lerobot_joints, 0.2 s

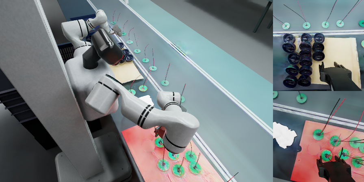R joints 38 58 -142 -115 -106 -70 224, 228 -279 47, 0 -1 -100, 26 -97 0, 64. L joints 3 -79 68 113 118 111 -186, 216 423 105, 14 0 -99, -1 -100 0, 52. Camera -69 -610 869, 29 62 -73, 91 -42 0
{"right_j1.pos": 38.2, "right_j2.pos": 57.5, "right_j3.pos": -141.7, "right_j4.pos": -114.7, "right_j5.pos": -106.0, "right_j6.pos": -69.7, "right_j7.pos": 224.3, "right_grip.pos": 99, "left_j1.pos": 2.6, "left_j2.pos": -78.7, "left_j3.pos": 67.8, "left_j4.pos": 112.7, "left_j5.pos": 118.3, "left_j6.pos": 110.7, "left_j7.pos": -186.4, "left_grip.pos": 81}

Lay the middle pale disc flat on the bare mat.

{"right_j1.pos": 37.5, "right_j2.pos": 59.4, "right_j3.pos": -143.0, "right_j4.pos": -113.8, "right_j5.pos": -108.1, "right_j6.pos": -69.0, "right_j7.pos": 224.6, "right_grip.pos": 100, "left_j1.pos": 7.9, "left_j2.pos": -82.4, "left_j3.pos": 67.4, "left_j4.pos": 114.4, "left_j5.pos": 121.5, "left_j6.pos": 104.7, "left_j7.pos": -183.1, "left_grip.pos": 40}
